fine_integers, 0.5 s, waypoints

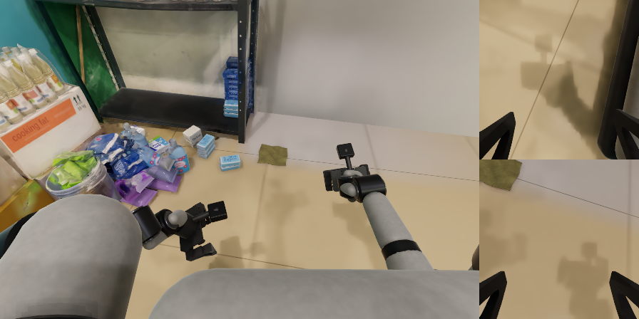R 584 -287 208, 72 -13 -68, 3 -97 22, 89. L 359 144 209, 13 -49 -86, -97 -26 0, 89. Base. Camera 64 58 835, 69 0 -73, 1 -100 0
58420,-28678,20772,27055,1725,11559,8940,35863,14352,20888,21885,-16845,5914,8928,0,0,0

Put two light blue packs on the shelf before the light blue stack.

58428,-28684,11877,27062,1723,11554,8940,35936,14402,12023,21888,-16846,5913,8908,0,0,3
